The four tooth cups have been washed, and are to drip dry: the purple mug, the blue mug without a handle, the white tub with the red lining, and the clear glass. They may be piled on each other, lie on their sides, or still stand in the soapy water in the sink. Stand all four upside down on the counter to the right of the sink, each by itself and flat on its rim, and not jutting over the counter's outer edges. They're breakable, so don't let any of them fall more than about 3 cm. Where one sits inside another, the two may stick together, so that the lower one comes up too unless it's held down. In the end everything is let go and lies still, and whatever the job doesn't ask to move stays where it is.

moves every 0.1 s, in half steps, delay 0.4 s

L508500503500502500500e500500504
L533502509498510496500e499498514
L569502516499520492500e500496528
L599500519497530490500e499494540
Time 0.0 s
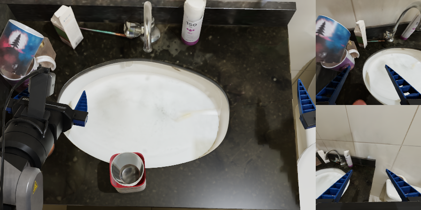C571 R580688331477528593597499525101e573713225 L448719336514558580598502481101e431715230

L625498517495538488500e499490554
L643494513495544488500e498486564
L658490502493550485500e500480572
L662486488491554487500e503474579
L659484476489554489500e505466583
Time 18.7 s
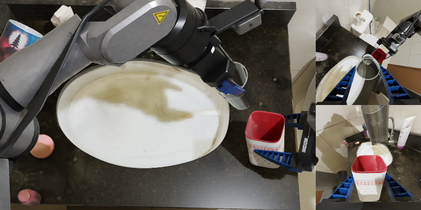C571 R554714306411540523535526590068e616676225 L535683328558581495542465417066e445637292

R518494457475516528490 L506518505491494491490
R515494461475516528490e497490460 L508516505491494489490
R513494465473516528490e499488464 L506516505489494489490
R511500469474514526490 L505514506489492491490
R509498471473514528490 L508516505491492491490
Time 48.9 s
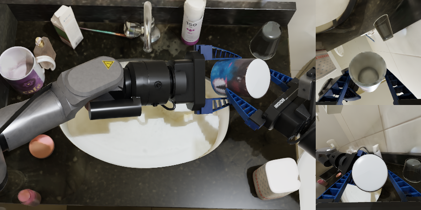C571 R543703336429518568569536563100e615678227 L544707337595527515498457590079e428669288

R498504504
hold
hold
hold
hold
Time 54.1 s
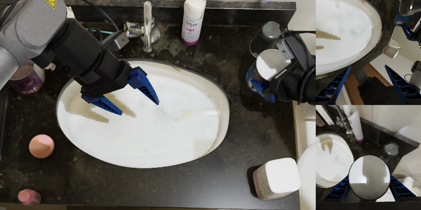C571 R561725348460577549579503561079e613658254 L488715324555576466579439492100e427650291

R504500500 L461502515519528516500
L460500517519530516500
R504502500 L460502517517532516500
L460502519517532516500e522474502
L460500519517532516500e520472500
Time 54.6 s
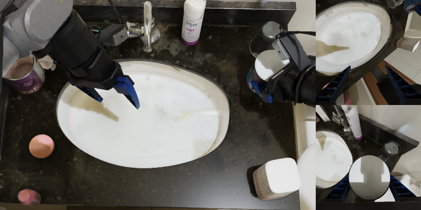C571 R562725348462578549579501561079e613657254 L478716327537588470580453463100e430643291

L458498520515530517500
L458498520513532517500
L456496520513532517500
L454492522513530517500
L452490522512532519500
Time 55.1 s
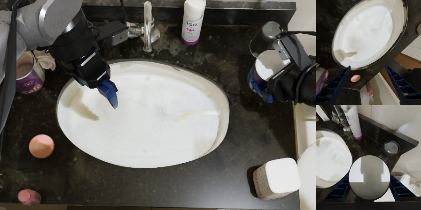C571 R562726348462579549579501561079e613657254 L467716332516596476569471434100e433638291

L448486524512532521500
L448482524510530521500
L443478527508530521500
L441476527506530523500
L437482529504526520500
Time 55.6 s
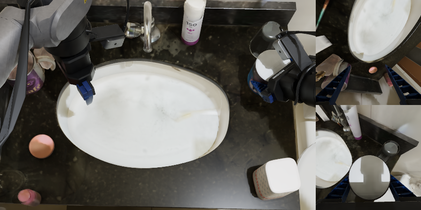C571 R562726348462579549579501561079e613657255 L455715338494599485549490413100e436634291

L439492527501524516500
L446498523501520512500
L469500511501510506500
L475504510500504502500
L473510514498506502500
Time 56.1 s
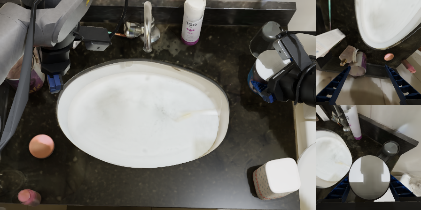C571 R562726348462579549579501561079e613657255 L439710345474596495524501403100e436632291

L473512512498506502500
L479510508
L481508508498502500500
L485506507
L490506503498502500500
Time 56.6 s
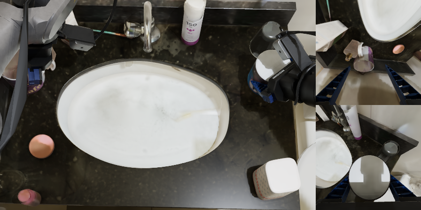C571 R562726348462579549579501561079e613657255 L431712349471596496516501401100e436634291

L492504503
L490504503500502500500
L492504503e494514501
L492504503498502500500e498514502
L500504500
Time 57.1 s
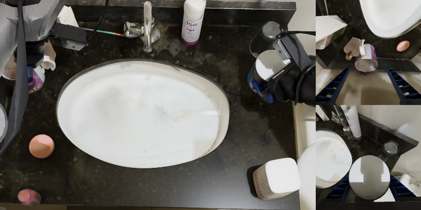C571 R562726348462579549579501561079e613657255 L428713350471596496514500401100e436637292

hold
hold
hold
R500506498 L492528497
R500512498498500500490 L486548497
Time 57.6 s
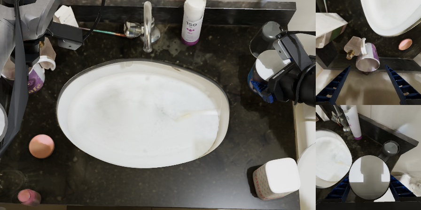C571 R562726348462579549579501561079e613657255 L427713351472596496512500401100e436640292

R500516498 L482552494
R500514498 L484540497502500502500
R498508498 L490522499
R498506500 L492516499
R500508500498500502490 L492520501
R500508498 L492522499
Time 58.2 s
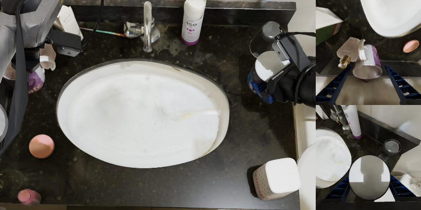C571 R562728348462579548579501561079e612658255 L424723351471596496513500401100e434643292

R500506498 L494516499
R498504498 L496512500
R498506498 L496512500
R500506498 L496512500
R500506498 L496512500
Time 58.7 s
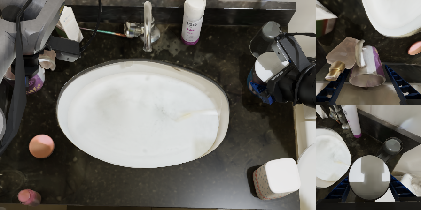C571 R562729348462579547579501561079e612659255 L422727350471596496513500401100e433645292

R500504498 L496510502
L496506502
hold
hold
hold
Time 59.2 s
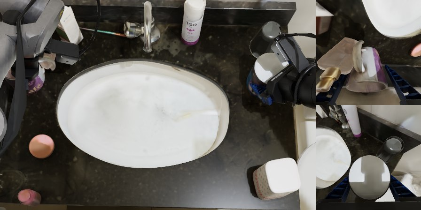C571 R562730348462579547579502561079e612659255 L422730350471596496513500401100e433646292

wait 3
R500500500500500500523 L500500500500500500463
R500500500500500500523 L500500500500500500463
R500500500498500500517 L500500500500500500477
L500500500500500500482
R511490485 L500500500500500500482
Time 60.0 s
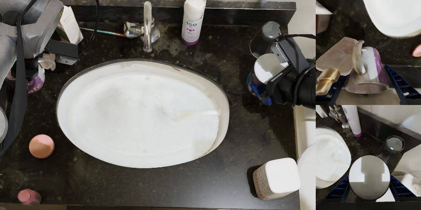C571 R562730348462579547579502561084e612659255 L421730350471596497512500401086e433647292

R523480470498504502500 L500500500500500500482
R534470457496506504500 L503486486496494500490
R533466449493506507500 L507472470492490497490
R528472460496504504500 L506470476494492495490
R522466458491502509500 L527458468489496491490
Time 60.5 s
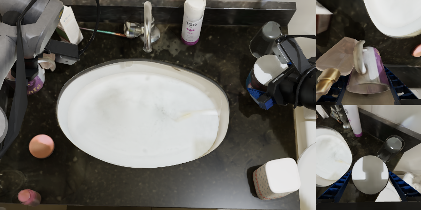C571 R565727343461579547580504560100e614655251 L421730350471596496513500401082e432646292

R515454447486502517500 L554444451483496484490
R508458459486500517500 L571454468487504483490
R493466469489498515500 L567472486493512485490
R486468477490498517500 L569484490493514485490
R493480485493498509500 L545488494497510490490
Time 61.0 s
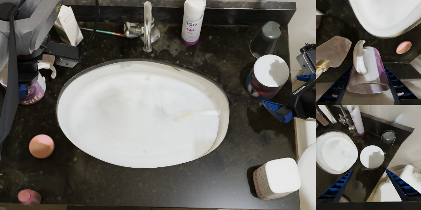C571 R569716331453578541580518557100e619647243 L430721340479596483518487402082e432641292

R489480485497500512500 L543490496499506488490
R474470480498498518500 L559492491498508482490
R472468477498498520500 L575492488496510478490
R485482487497500512500 L549494494497508486490
R491492491497500512500 L549494494499506484490
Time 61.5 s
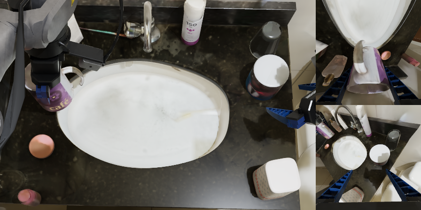C571 R565710327443574536576531557100e620643240 L442718337488597481508481402082e434637291

R485490491496498520500 L563494489498506476490
R485490491494498522500e502530496 L571494488496508474490
R487494493494500524500e500538498 L569496488496506474490
R486494495494500526500 L573496486498506472490
R490500495492500521500 L565494486498506474490
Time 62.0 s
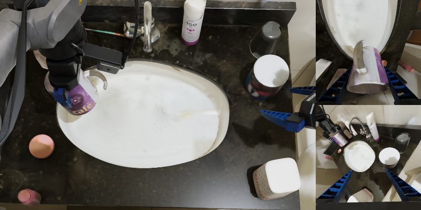C571 R559704323430564533568545558100e620645238 L460718334505597478496478403082e434637291

R488496497494500522500 L564492485496504474490
R486496497494498526500 L571492486496504472490
R490498497494498522500 L559492489496504476490
R494498499498502518500 L560492485494504473490
R494496499500504518500 L568490484495502467490
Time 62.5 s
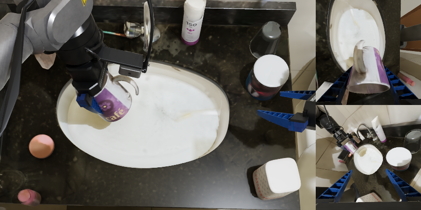C571 R556702322419551530558559555100e620652238 L475717330524594475487477404082e433639292

R496500498499502514500 L553492489496500476490e498504500
R498500498499502512500 L551488486494500475490e500506500
R498496500501504512500 L562488485495502469490
R498500498501502508500 L547490488496500476490
R498500498501502506500 L545488488494500475490
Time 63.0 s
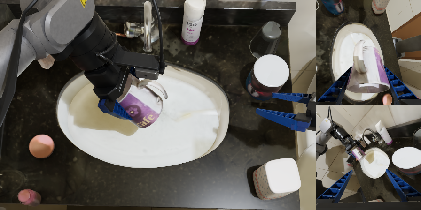C571 R554702321412538530548569554100e619659237 L491716326545584470479477405082e432643292

R498498500501502508500 L562482483491500465490
L570486482491498461490
L568488484493496461490
L565488486495496461490
L565490486497496460490
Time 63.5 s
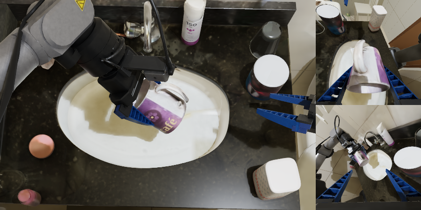C571 R553701321410530532544572554100e619662236 L506714322566566464471478407082e432650292

L561494491501494460490
L559496495503492462490
L552498499505488462490
L548500502507486462490
L544498506505486464490
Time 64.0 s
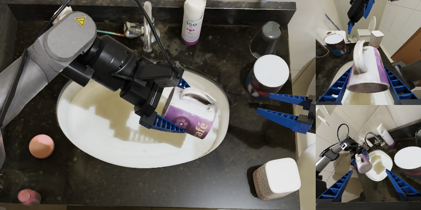C571 R553701321410530532543573554100e619662236 L520713319584542466469487406082e431662290

L543492508503486464490
L539486513501482464490
L535482515497482464490
L529476517493484467490
L523474516490486473490
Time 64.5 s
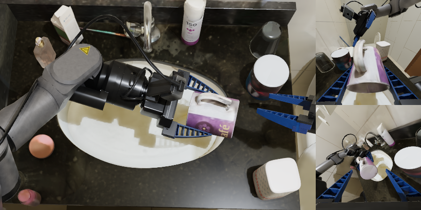C571 R553701321410529532543573554100e619662236 L533714320597514478478502403082e433677285

L517474514494488477490
L509482509495494486490
L507482507495496490490
L507480509497494490490
L507480507497494490490
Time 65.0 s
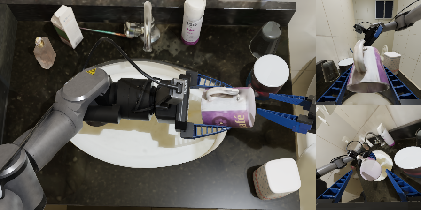C571 R553701321410529532543573554100e619662236 L540711323599489492492502400082e438687280

L507480507495496490490
L507480509495496488490
L505480508497496488490
L501486506499496494490
L500488504
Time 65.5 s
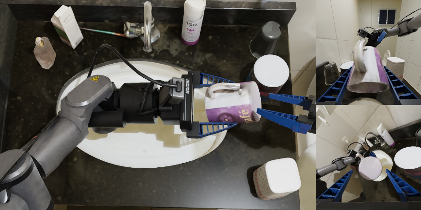C571 R553701321410529532543573554100e619662236 L541708324598482496496498400082e441690278

L498490504
L498490504
L498490504
L500492504
L500494504
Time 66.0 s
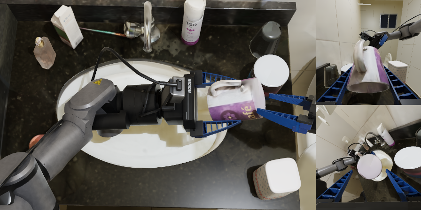C571 R553701321410529532543573554100e619662236 L542707324597478498497497400082e442691278

L500496502
L500496500
hold
hold
hold
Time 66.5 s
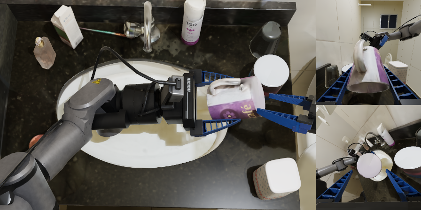C571 R553701321410529532543573554100e619663236 L542706325597477499498497400082e442691278

hold
R479508506
R463514513
R457512512500500502500
R465508513
R481504506
R485502507
R483504509500500502500
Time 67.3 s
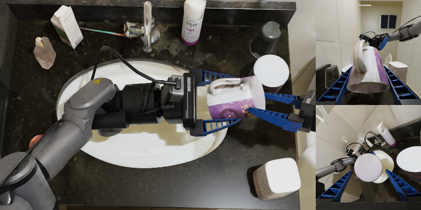C571 R548703323410529533543573553100e618665238 L542706325597477499498497400082e442691278

R481504506
R485504507
R488504505
R488504505
R488504505
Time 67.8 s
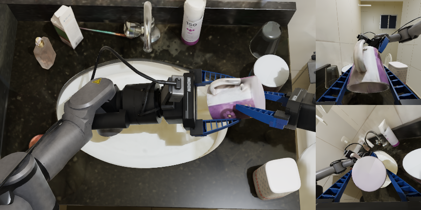C571 R543704325410528532542574553100e616667240 L542706325597477499498497400082e442691278

R488502505
R494500503
hold
hold
hold
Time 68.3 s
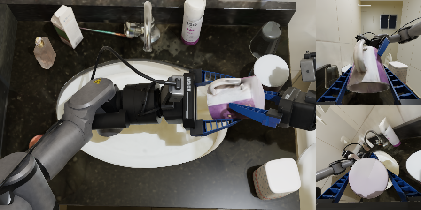C571 R540706326410528533542574553100e616669241 L542706325597477499498497400082e442691278

R498500502500500500463
R500500500500500500463
R500500500500500500477
R500500500500500500482
R500500500500500500482
R500500500500500500482
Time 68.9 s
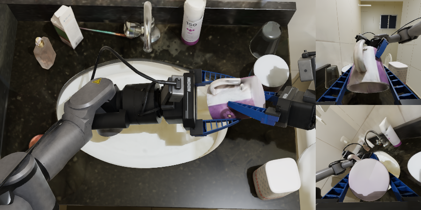C571 R540705326410528532542574553083e615669241 L542706325597477499498497400082e442691278

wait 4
L500500500500500500520
L500500500500500500520
L500502500500500500514
L500504500
L502504500
hold
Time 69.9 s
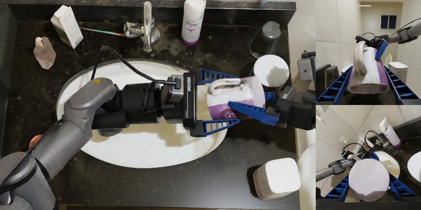C571 R540706326410528532542573553083e615669241 L542705325597476499498497400099e442691278

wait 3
R520510498496502496490 L490498501
R541522496495506490490 L478492500
R559530489494506477490 L470490501
R566532484492504471490 L470490501
R547522486496502478490 L478492502
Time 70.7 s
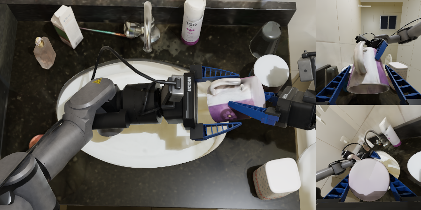C571 R541706326410529533542574553083e616667241 L542705325597476498498497400100e441691278

R538518483498498474490 L476490502
R540516477497494468490 L470486501
R540508481499490464490 L470486503
R534504481501488464490 L474488502
R527506484505484466490 L480492500
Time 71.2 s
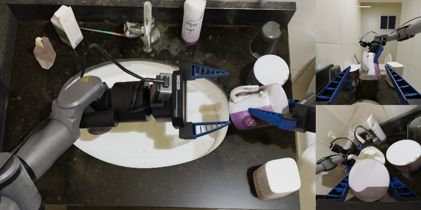C571 R554712322419548533559565548083e619658238 L536703325597477498497497400100e434690277

R525512486507480466490 L484494503
R516516495511478471490 L492496501
R510520503512476475490 L496496500
R503520506509480471490
R501518508507484466490
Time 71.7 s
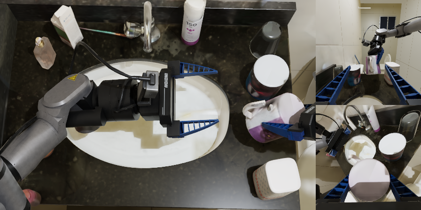C571 R563716318435571526570544557083e620648239 L530701325597477498498497400100e429689277

R495510510509486467490e492506521
R495512508509488467490
R495514508509490467490
R497516510509490467490
R495516506506492480490
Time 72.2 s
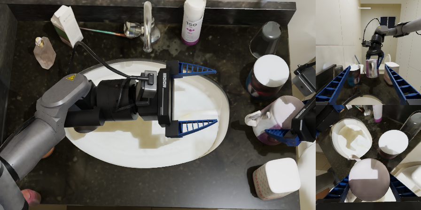C571 R565721319454586522569519570083e619648243 L530700325597477498498497400100e428689277

R496514504503496494490
R502516502
R502514502
R502514500
R502514502
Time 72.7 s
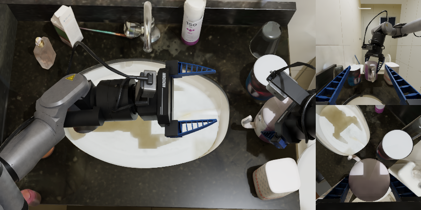C571 R564725320471593525566501575083e617650248 L529700325597476498498497400100e428689277

R504516502
R504510502
R502506500
R502502502
hold
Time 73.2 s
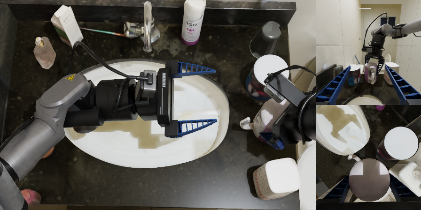C571 R564728320471592525566501575083e617651248 L529700325597476498498497400100e428689277

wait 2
R502502500500500498519
R502500500500500498519
R500500500500500500514
hold
R507478493
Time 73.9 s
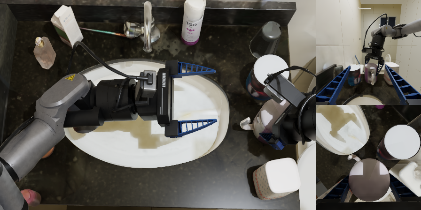C571 R565729320472593525566500575086e617651248 L529700325597476498498497400100e428689277

R513454487
R523426486
R528412482
R525420486
R521436490
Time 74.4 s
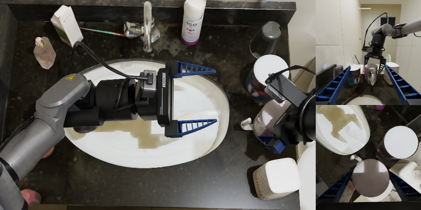C571 R566722318471593524566501575100e618647246 L529700325597476498498497400100e428689277

R510466495
R506488501
hold
hold
hold
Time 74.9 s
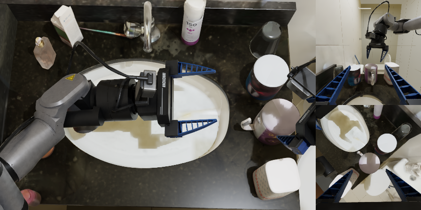C571 R570708316472593525566500575100e619638241 L529700325597476498498497400100e428689277

hold
hold
hold
hold
hold
